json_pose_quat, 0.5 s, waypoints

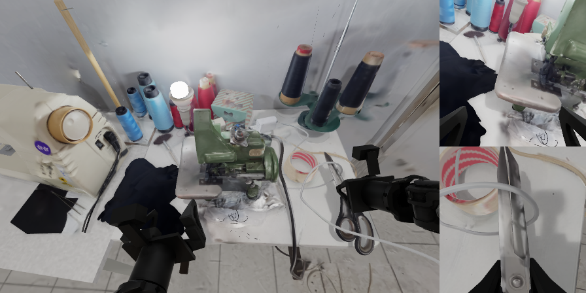R 505 -42 79, 54 12 -83, 17 -98 -3, 26. L 407 364 175, 92 0 -38, 12 -95 29, 89. Camera 269 240 565, 61 7 -79, 4 -100 -6
{"right": {"position": [0.505, -0.042, 0.079], "rotation": [0.041, -0.953, -0.078, -0.289], "gripper": 0.026}, "left": {"position": [0.407, 0.364, 0.175], "rotation": [0.090, 0.820, 0.133, 0.549], "gripper": 0.089}}

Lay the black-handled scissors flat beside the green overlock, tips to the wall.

{"right": {"position": [0.530, -0.065, 0.079], "rotation": [0.017, -0.955, -0.033, -0.295], "gripper": 0.000}, "left": {"rotation": [0.091, 0.819, 0.134, 0.550]}}
